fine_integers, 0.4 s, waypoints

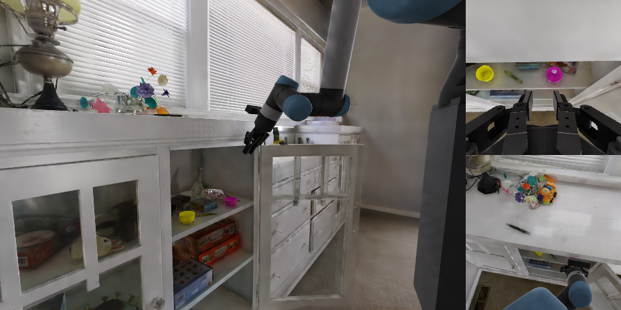R 567 -318 272, 55 -10 -83, -18 -98 0, 28. Camera 188 500 352, 48 -87 -11, -87 -49 0
56748,-31764,27188,29489,-2693,8917,2786

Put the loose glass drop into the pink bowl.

58746,-26610,42751,31074,-2774,2114,2782
